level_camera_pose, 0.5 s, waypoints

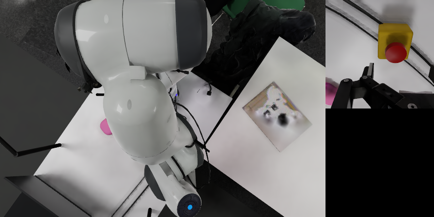R -15 831 -215, -26 97 -1, 3 0 -100, 88. Camera 954, 0 100 7, 100 0 0
R496708196474597499503500400088

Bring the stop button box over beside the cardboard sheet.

R497730197482598500503500400088
